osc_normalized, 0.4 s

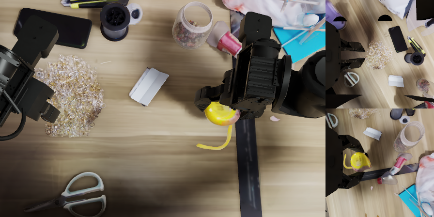R 338 -254 74, -1 0 -100, -21 -98 1, 80. L 332 119 103, 5 -3 -100, -49 -87 0, 25. Camera 155 -5 861, 23 -15 -96, -3 -99 14

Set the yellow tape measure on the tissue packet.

[0.158, 0.334, 0.002, 0.003, 0.000, 0.004, -0.03, 0.000, 0.000, 0.000, 0.000, 0.000, 0.000, 0.52]
